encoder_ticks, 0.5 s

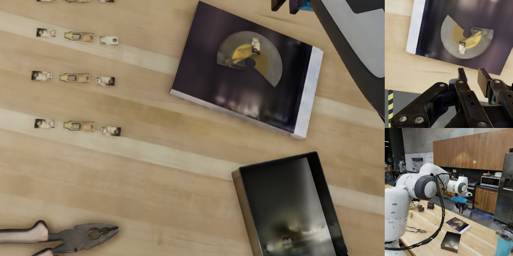R joints -13 15 4 -99 0 115 -4, 631 -97 131, 0 0 -100, 9 100 0, 22. Camera 297 206 695, 27 -27 -92, -7 -96 26
1904,2222,2095,925,2045,3356,2005,22

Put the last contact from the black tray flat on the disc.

1904,2221,2095,921,2045,3357,2004,23
